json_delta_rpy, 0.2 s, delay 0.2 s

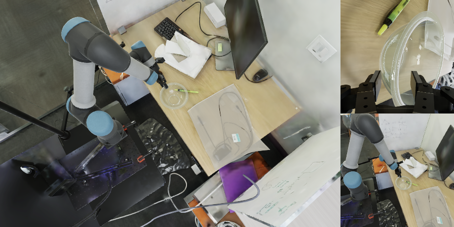R 425 49 80, 7 -77 -64, 6 -64 77, 38. Camera 104 -432 1309, 19 24 -95, 79 -61 0

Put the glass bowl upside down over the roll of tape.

{"arm": {"position": {"x": 0.0, "y": -0.4, "z": -0.2}}}
